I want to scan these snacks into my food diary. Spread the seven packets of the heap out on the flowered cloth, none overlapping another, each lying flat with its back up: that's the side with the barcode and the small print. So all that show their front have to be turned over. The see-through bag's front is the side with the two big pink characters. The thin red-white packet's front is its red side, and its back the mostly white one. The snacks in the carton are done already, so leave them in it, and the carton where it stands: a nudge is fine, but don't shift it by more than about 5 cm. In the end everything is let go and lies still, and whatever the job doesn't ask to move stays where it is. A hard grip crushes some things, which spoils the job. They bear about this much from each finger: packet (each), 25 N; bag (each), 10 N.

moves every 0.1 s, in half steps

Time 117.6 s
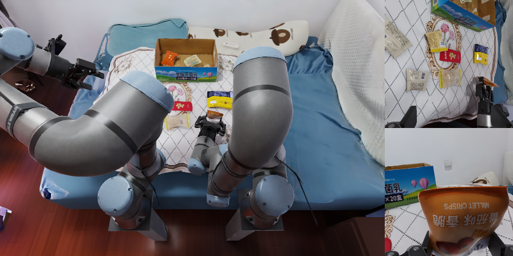C557 R524715408527521594595509471068 L412649398562575524577436502087

R501534498497488475500
R501532498499494486500
R501524498499496492500
R501516498
R500510500
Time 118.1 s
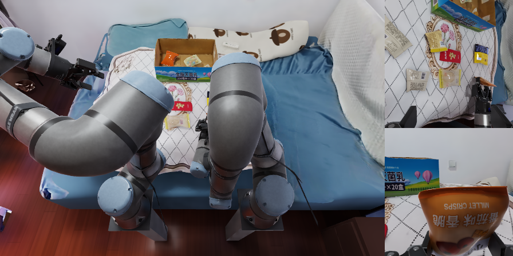C557 R525719408525519595597500475068 L412649398562575524577436502087

R498506499
hold
hold
hold
hold
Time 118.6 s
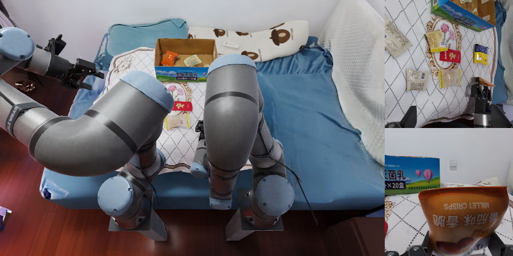C557 R524720408525519595597499475068 L412649398562575524577436502087

hold
R501500498499500502506
R501500498499500502506
R497506487492500504506
R495512478486500504506
R489520463475500508500
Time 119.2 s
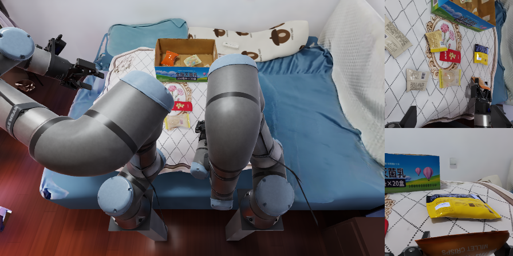C557 R524720406524522594597500475074 L412649398562575524577436502087

R488526451467500509500
R486530445457500511514
R484532440451500512514
R480528432454500512514
R478524425458500510514
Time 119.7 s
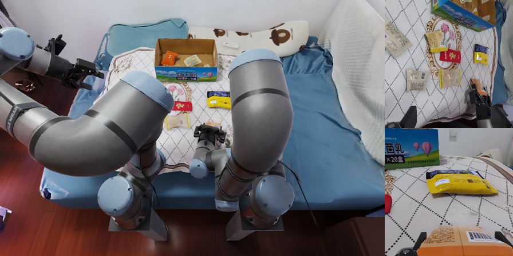C557 R522725398523543587597500475084 L412649398562575524577436502087

R476512416467500509507
R475502407475500505500
R478470410479500506500
R479440415479500506500
R485424433482500506500
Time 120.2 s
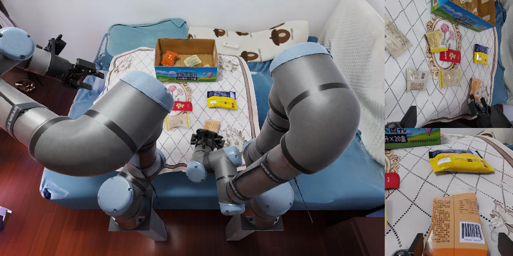C557 R519723385521556581597500475088 L412649398562575524577436502087

R489418450483500505500
R494438469487500503500
R497458482493500502500
R499476492
R498488496
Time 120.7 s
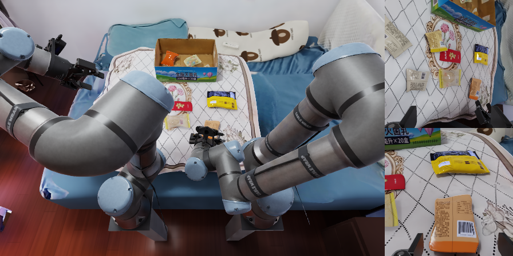C557 R518715381520561577597500475088 L412649398562575524577436502087

R498492499
R498496499
hold
hold
hold
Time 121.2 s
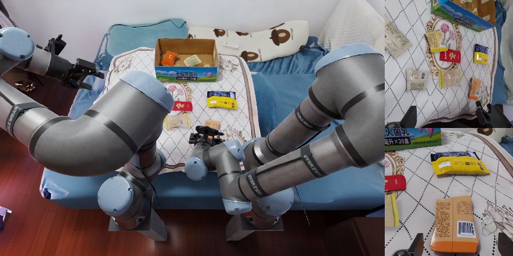C557 R517714380520561577597500475088 L412649398562575524577436502087

hold
hold
R506496502499510504500 L506504502506508502483
R510492503498520512500 L512510504511518506483
R522482505497544526500 L528520513523542513483
R532474508497566539500 L542532521535564521490
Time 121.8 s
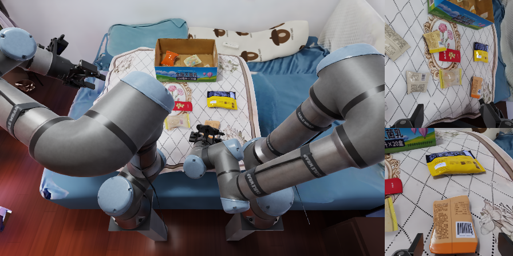C557 R518713381523562575594505467088 L414649398562575523578438493072

R542464511497590552500 L557542528545588527500
R550458512496608561500 L566550533554606529500
R555452514499620564500 L573556537560618531500
R558450514501628565500 L578558538563624531500
R558448514505634563500 L579560539564628529500
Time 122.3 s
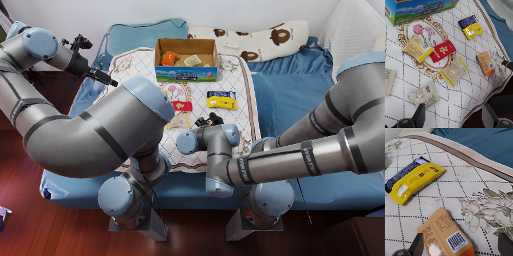C557 R525707382539573557558528424088 L423656403559580512567459438070

R558448514508636560500 L581560540564630526500
R558446514510638557500 L581560540563630523500
R557446513511640556500 L581560540562632522500
R557446513511642553500 L581562540562634519500
R557446513512642551500 L581562540560634518500
